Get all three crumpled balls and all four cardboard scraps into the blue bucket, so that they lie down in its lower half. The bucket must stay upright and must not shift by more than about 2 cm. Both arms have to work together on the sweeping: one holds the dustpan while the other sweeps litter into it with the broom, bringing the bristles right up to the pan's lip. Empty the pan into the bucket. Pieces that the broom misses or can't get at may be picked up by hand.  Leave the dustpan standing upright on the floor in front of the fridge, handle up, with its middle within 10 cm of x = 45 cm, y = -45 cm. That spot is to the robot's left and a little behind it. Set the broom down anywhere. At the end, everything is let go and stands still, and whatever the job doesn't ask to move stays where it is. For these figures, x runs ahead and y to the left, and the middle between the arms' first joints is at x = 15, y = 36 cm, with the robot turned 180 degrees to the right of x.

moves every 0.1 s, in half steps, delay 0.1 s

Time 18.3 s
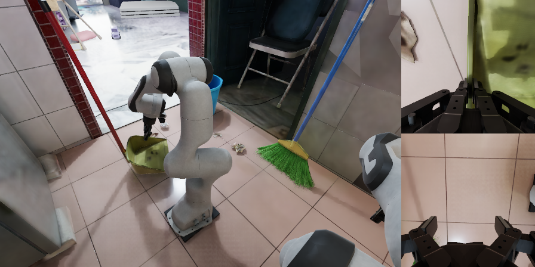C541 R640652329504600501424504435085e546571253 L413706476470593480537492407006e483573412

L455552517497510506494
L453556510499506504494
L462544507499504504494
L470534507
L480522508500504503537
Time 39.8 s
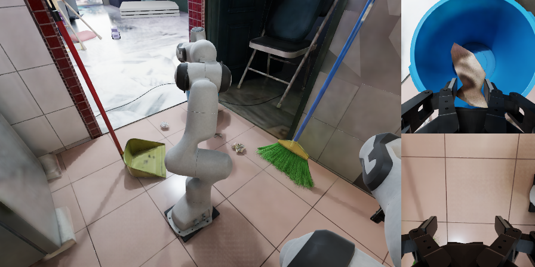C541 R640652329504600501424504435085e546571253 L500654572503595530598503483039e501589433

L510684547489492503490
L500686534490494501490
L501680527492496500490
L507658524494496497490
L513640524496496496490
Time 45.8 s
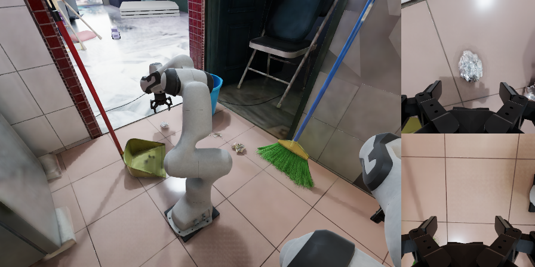C541 R640652329504600501424504435085e546571253 L432698534501600497593500537085e485594437

L504504496
L504502496
hold
hold
L500496500
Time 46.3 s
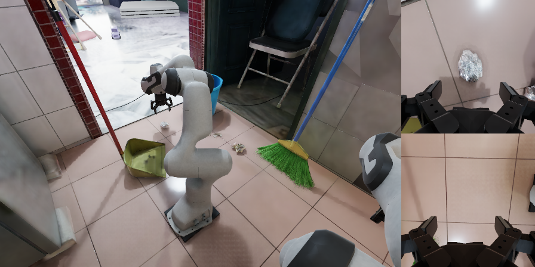C541 R640652329504600501424504435085e546571253 L432699534500600497593501537085e486594437

L500496500
hold
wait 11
L500528500500496500500
L500556500500494500500
L497596503500488500500
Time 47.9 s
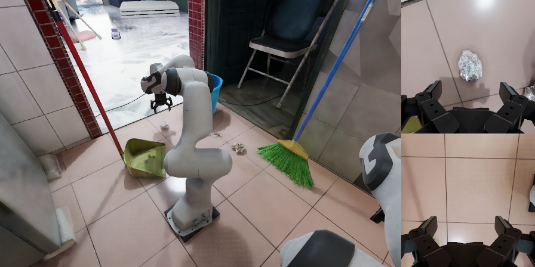C541 R640652329504600501424504435085e546571253 L433699534501600498592500538085e486595438

L496632507501484501500
L493642510501486501500
L490636510500492503500
L490612510
L489588511
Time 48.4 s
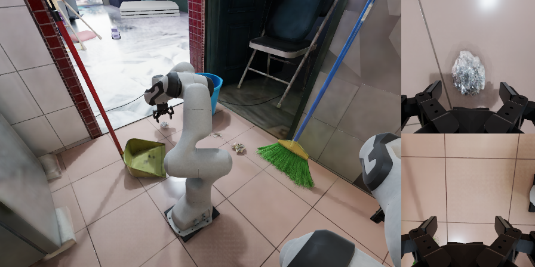C541 R640652329504600501424504435085e546571253 L434721533501600497590501544085e486601442

L487554515503498500460
L487530518503500500460
L486514520503500500460
L487508521503500500460
L489510520503500500460
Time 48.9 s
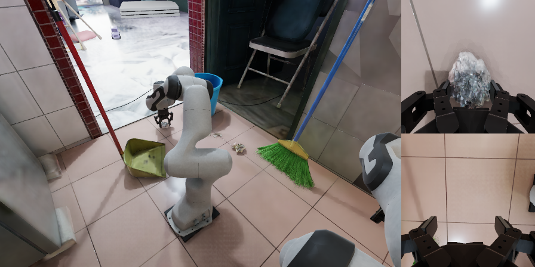C541 R640652329504600501424504435085e546571253 L433726532500600497589501545044e485605444

L490512515501500499460
L491514514501500499460
L493514510500500500460
L494512506500500500460
L499510501
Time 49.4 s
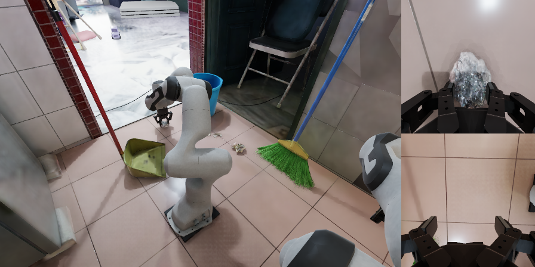C541 R640652329504600501424504435085e546571253 L432726535501600499589500545040e484606445

L501510499
L503510497
L501510496
L501508496
L501508496
L501510496
L501508496
L501508496
L501508496
L501508496
L501508496
L506482497500502500490
L508456500501504501490
L517408503504508501490
L524362504507510501490
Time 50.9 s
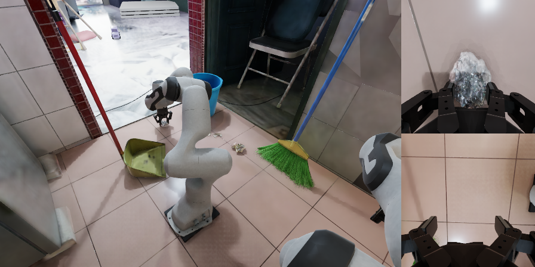C541 R640652329504600501424504435085e546571253 L432725537500600500589500545040e484605444

L531314500510514501490
L537284492508516503490
L538274482508518503490
L543278472507520504490
L554292475507520504490
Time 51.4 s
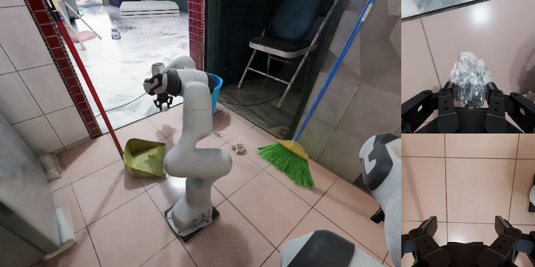C541 R640652329504600501424504435085e546571253 L436690544500599511591496540040e487593436

L564304479507520504490
L586326496507522504490
L605340512508522506490
L627368535510520507490
L643392550510518507490
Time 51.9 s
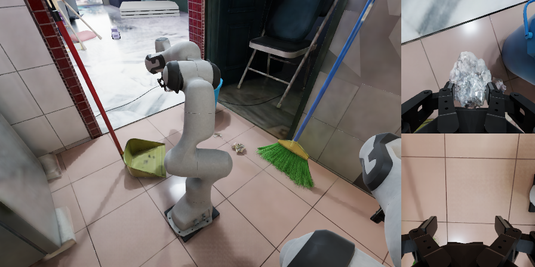C541 R640652329504600501424504435085e546571253 L451656550501598520596493529040e492582426

L655426563508516509490
L662450570507514507490
L661470577508512509490
L656482584507512510490
L651504590508512511490
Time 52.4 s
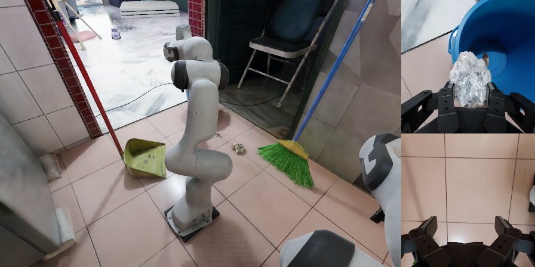C541 R640652329504600501424504435085e546571253 L484645565504596529598490518040e499584429

L648522596511512511490
L615576583503508511490
L583622570494504511490
L542662551490500510490
L514684540487498510490
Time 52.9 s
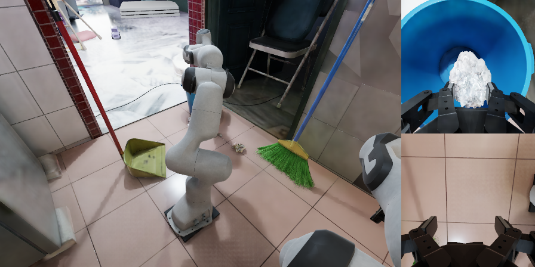C541 R640652329504600501424504435085e546571253 L507660578504596528599492512040e506598440

L503686531489498508490
L501680527489500506490
L504656524491500503490
L507636524493500501490
L510598524
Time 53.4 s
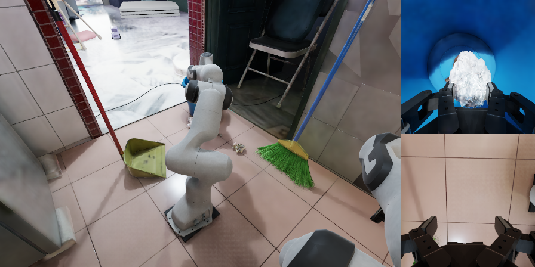C541 R640652329504600501424504435085e546571253 L507698581500598519599497513040e507618450

L510566521499500501490
L510526518500500500532
L508498514500500500532
L508482509500500500532
L507476504500500500525
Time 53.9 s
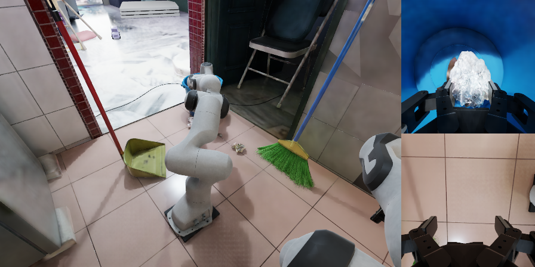C541 R640652329504600501424504435085e546571253 L507709584500598518599497514060e506630453

L507480501500500500512
L509484497
L507488496
L504492496
L503494494
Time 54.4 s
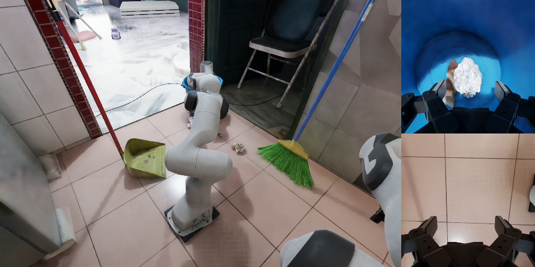C541 R640652329504600501424504435085e546571253 L508707584501598518599497514072e505631453

L503496494
L503496494
L503496494
L501496496
L499498496
L497500494
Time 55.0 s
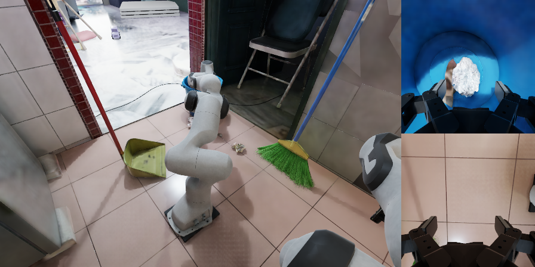C541 R640652329504600501424504435085e546571253 L509706584501598518599497513072e505630453

L496502496
L496502496
hold
hold
hold
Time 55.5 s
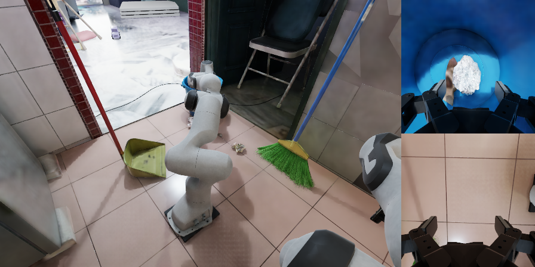C541 R640652329504600501424504435085e546571253 L508706583501598517599497514072e506630453

hold
hold
L500502503
L500502503
hold
hold
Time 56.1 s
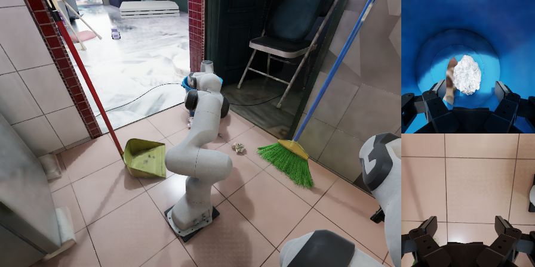C541 R640652329504600501424504435085e546571253 L508706583500598518599497514072e506629453

hold
hold
L497474497503500500500
L494448494
L489398483507500499500
L485358473508502500500e512366455
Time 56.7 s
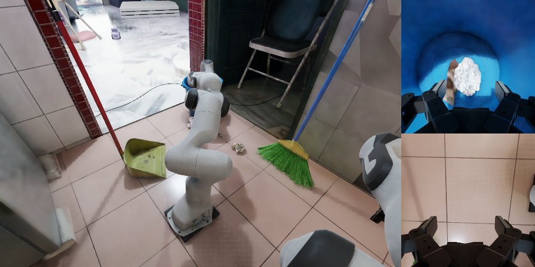C541 R640652329504600501424504435085e546571253 L508702584500598520599497514072e506623451

L480324463511502500500
L479306450511504500500
L478302440513504499500
L476308433513506499500
L468358391507508501500
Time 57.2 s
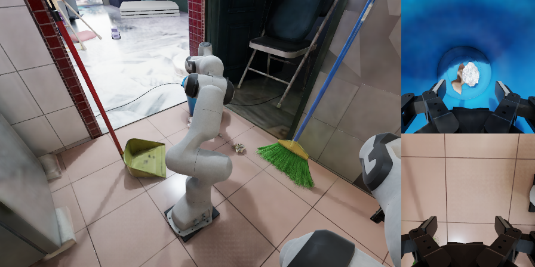C541 R640652329504600501424504435085e546571253 L503662579501595531599494516072e507597438

L461404353499510504500
L457482317491510506509
L460538298487510507509
L460594306486512506512
L462626319484514507500
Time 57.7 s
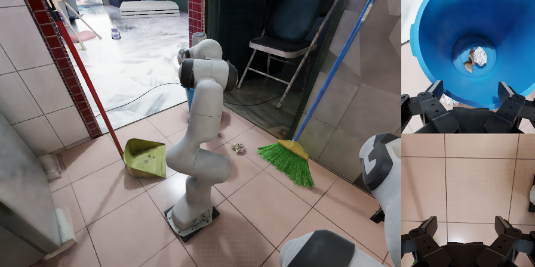C541 R640652329504600501424504435085e546571253 L495657553501596528599495515081e504579421

L458654361486514508500
L455668401486514508500
L458660443489514508500
L461648474493512507500
L469616503496510504500
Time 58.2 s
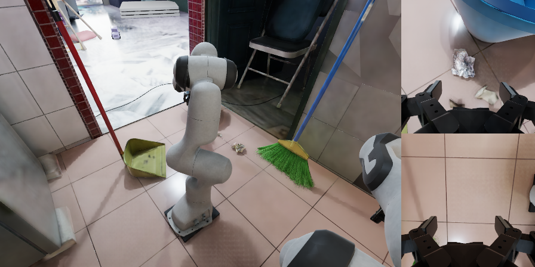C541 R640652329504600501424504435085e546571253 L487688530499598518599498511084e502574415

L477590517497508503500
L489552525500508503500
L497524531501508501500
L501504533503508500500
L503496531503508500500
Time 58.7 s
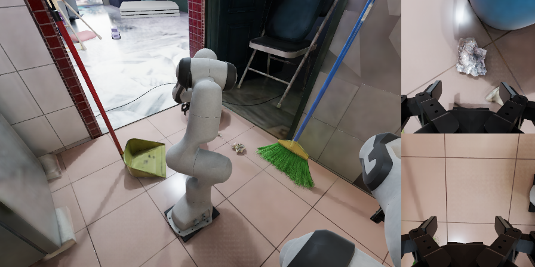C541 R640652329504600501424504435085e546571253 L484699528498599516599501510084e503577420

L501496533503506500500
L501496533503506500500
L500498528
L498502521
L497508514
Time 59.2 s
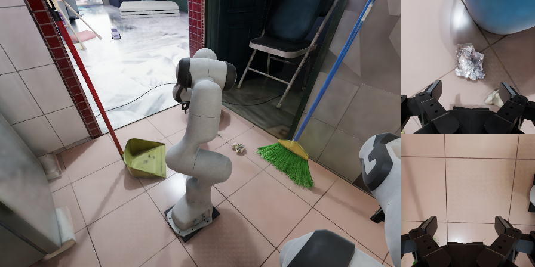C541 R640652329504600501424504435085e546571253 L484698531498598518600500508084e503578421

L499508507
L501506501
hold
L503496494
L503494494
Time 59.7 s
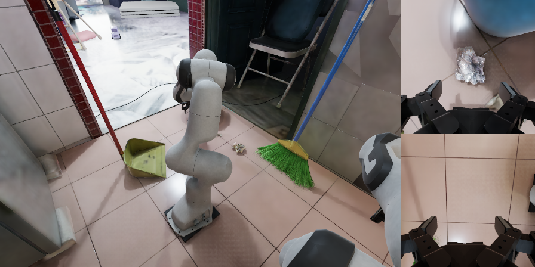C541 R640652329504600501424504435085e546571253 L484700533498598517600501507084e503579423

L500494494
L500494494
L500494494
L500494494
L500494494
L500494494
L500496494
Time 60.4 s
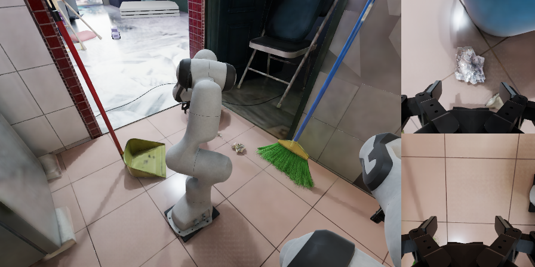C541 R640652329504600501424504435085e546571253 L484699533498599517600501507084e503579423

L500496494
L500500494
L501502496
L501502496
L501502496
L501502496
hold
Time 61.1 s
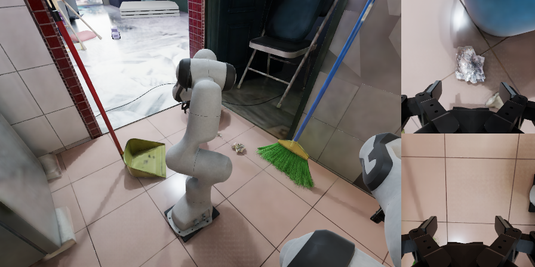C541 R640652329504600501424504435085e546571253 L484699532498599517600500508084e503579422

hold
hold
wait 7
L499520510
L497542517504500499500
L497570528506500497500
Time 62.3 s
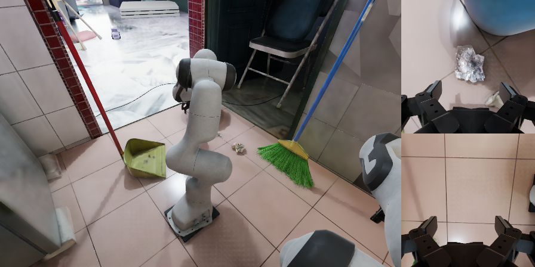C541 R640652329504600501424504435085e546571253 L484699532499598518600500508084e503580423

L497598537507502499500
L494610540
L491610540
L493602541
L494594545
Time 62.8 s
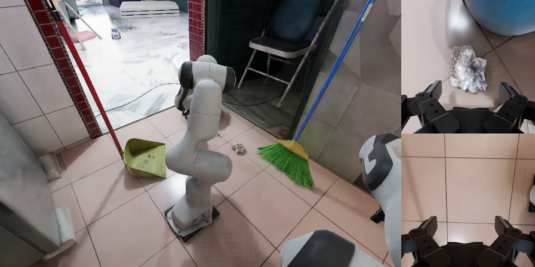C541 R640652329504600501424504435085e546571253 L484714534498598520600500509084e504586430

L494580545
L495574544
L496554538501504496460
L496536532501504496460
L497524528501504496460
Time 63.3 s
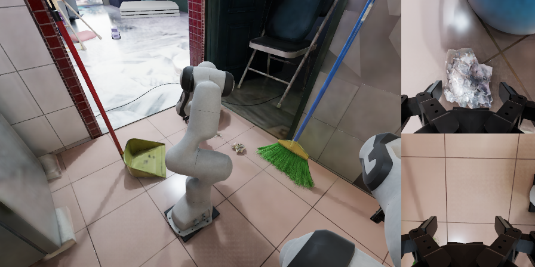C541 R640652329504600501424504435085e546571253 L484724537498598520600500509068e504592436

L497516525501504496460
L500514523501504496460
L500516520500504497460
L497516517500502497460
L497516514
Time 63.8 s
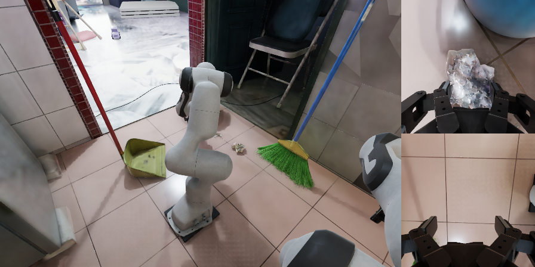C541 R640652329504600501424504435085e546571253 L484724539499598521600499508052e503593437

L499516507
L501514501
L503514497
L501512496
L503512494
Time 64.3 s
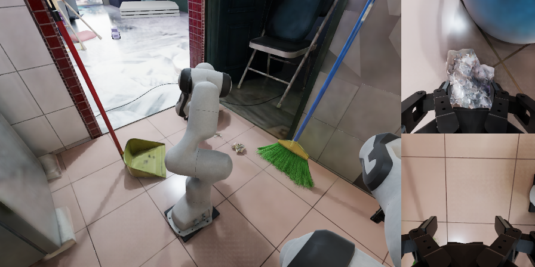C541 R640652329504600501424504435085e546571253 L484725541500598522600498507052e502594438

L503512494
L503512494
L503512494
L503512494
L503512494
L503512494
L501488490497504500490
L500462486499506501490
L496416476500512503490
L493370467500516506490
L490322453500520506490
L491292436500524508490
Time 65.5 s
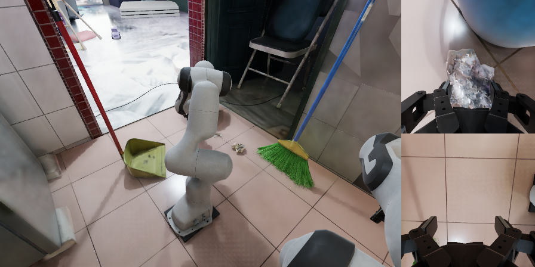C541 R640652329504600501424504435085e546571253 L482714543500597524600500501052e501589432

L495278424501526507490
L498280415501526507490
L501290415500526508490
L501300421500526508490
L512314455501528510490
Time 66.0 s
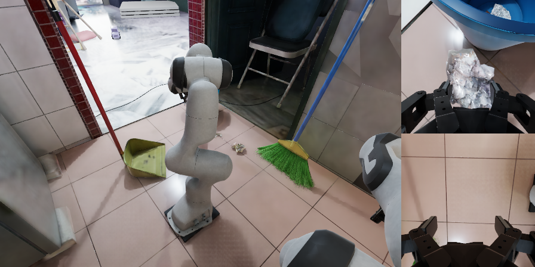C541 R640652329504600501424504435085e546571253 L480674538500596528599504485052e498573414

L520324489503532511490
L536360548503532511490
L546392598503532514490
L557436640501528516490
L564472670500526514490
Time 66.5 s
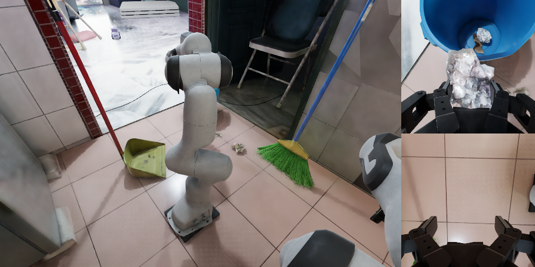C541 R640652329504600501424504435085e546571253 L486644546502594533593510465052e498572410

L564522684499524513490
L557556688497524511490
L532610649493516510490
L511646610487508507490
L494672565484502504490
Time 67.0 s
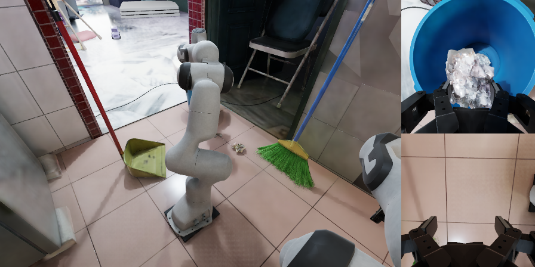C541 R640652329504600501424504435085e546571253 L497656574501595531587514452052e502590433

L487676535486500503490
L486670520486500503490
L489664514489500503490
L493644516490498501490
L494628517493498501490
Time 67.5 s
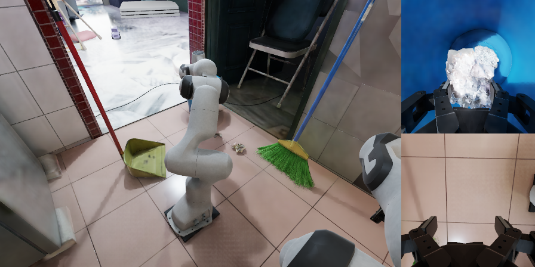C541 R640652329504600501424504435085e546571253 L495693577501598520586509450052e502609447

L497594517
L498566518497500503490
L501528516500500503532
L503500514501500501532
L503484509501500501532
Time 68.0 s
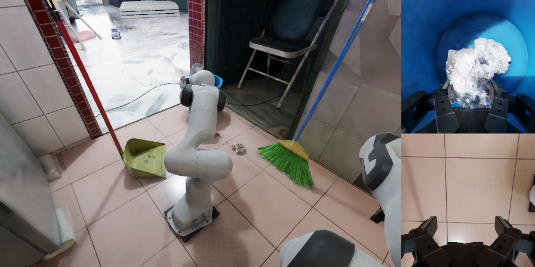C541 R640652329504600501424504435085e546571253 L494710579501598518586508450059e501621451

L503478506501500501525
L503480503500500503512
L503482500
L503486497
L501490496
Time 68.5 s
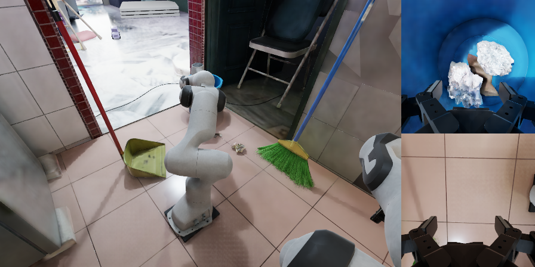C541 R640652329504600501424504435085e546571253 L494708580501598519586508450083e501622452

L500494494
L500496494
L499498496
L499498496
L499496496
L497496497
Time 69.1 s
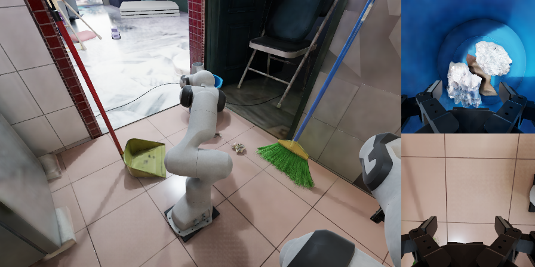C541 R640652329504600501424504435085e546571253 L494708580501598518586508450083e501622452

L497498497
L496500496
L497502497
L499502496
L500502497
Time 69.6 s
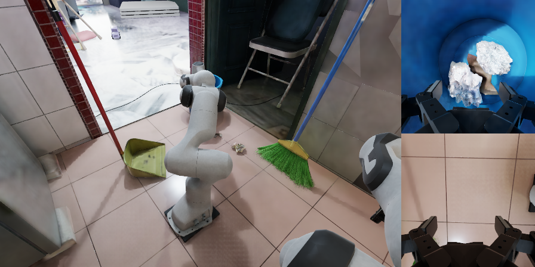C541 R640652329504600501424504435085e546571253 L494707580500598518586509450083e501621452

L500502497
hold
hold
hold
hold
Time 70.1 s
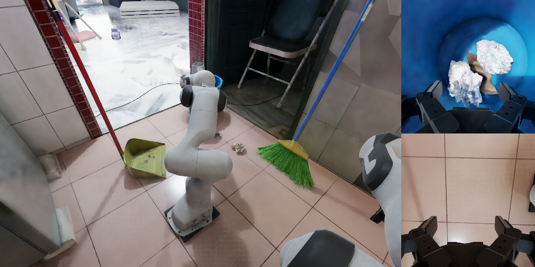C541 R640652329504600501424504435085e546571253 L494707580500598518586509450083e501621452

hold
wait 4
R503492517501492499500 L504476499503500500500
R505486531503484497500 L507450496504500499500
R510474555504472496500 L513402493508500500500
R514466576506464494500 L516364487511500500500
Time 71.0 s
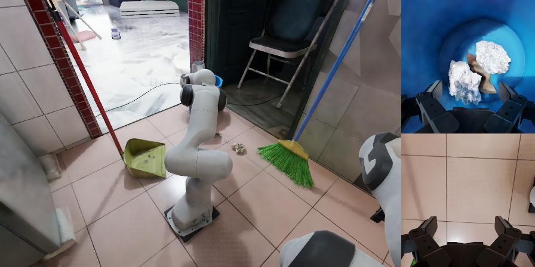C541 R640651331505600502427505431085e547571253 L495703580500598519586509450083e502616450

R521460598509454494500 L520330480513498499500
R525458613509448494500 L523310475514498500500
R527456627509442494500 L521304468514498500500
R530454636510440496500 L519306462513500499500
R532452643510436496500 L495332429511498497500
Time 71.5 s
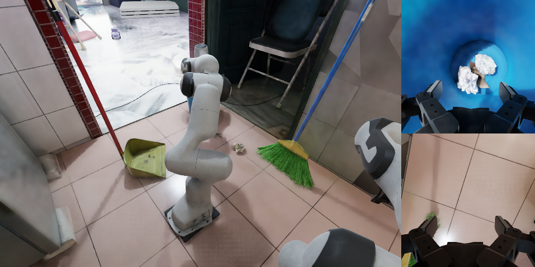C541 R642642347510599510454513412085e554568255 L499667578500595530586515452083e503598439

R533450644513436496500 L467356401511498494500
R534448643513436496500 L432412362509496489500
R534448643513436496500 L406456337509496486500
R534448643511434494500 L394494318507498484500
R533448644511434494500 L392510311507500484500
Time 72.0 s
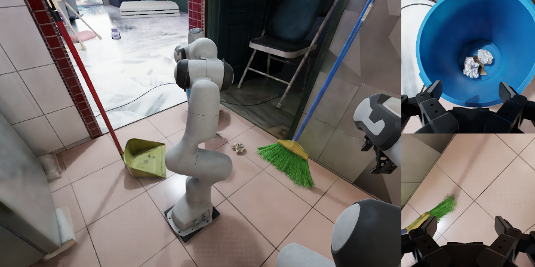C541 R646632370509598520493521402085e566564264 L488648559502594535589514457083e499577419

R530452647511434494500 L397512313509502480500
R529454649511434494500 L399506318511502480500
R525460647513434493500 L401498325513500479500
R520464646513432493500 L399494330514500480500
R515472632517434492500 L398490334516498482500
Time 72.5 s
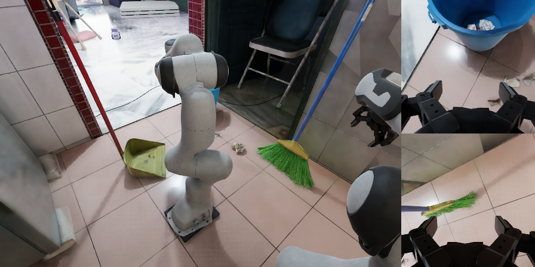C541 R648623394504595530535527410085e576562276 L467651525511592537591506460083e491565392

R511478619521434490500 L398486337516498482500
R508484599526436489500 L396484338517498483500
R505488585530438487500 L396480341517498483500
R504490572534440489500 L396478341520496483500
R501492566535440487500 L399474341524494482500
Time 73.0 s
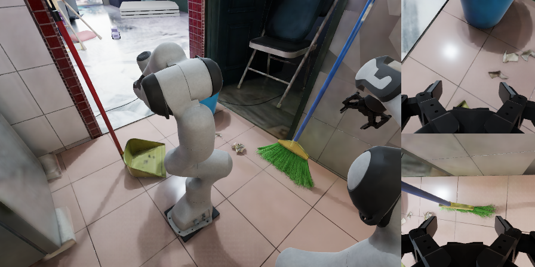C541 R648620411494589544570535438085e582563286 L446653493517589542593499463083e486564366

R501492564537440489500 L398472340528490483500
R500494562535440487500 L398470340531488483500
R500496565537440486500 L398468337531488483500
R501498566537440486500 L395466337531488486500
R500500568537440489500 L392464337531488486500
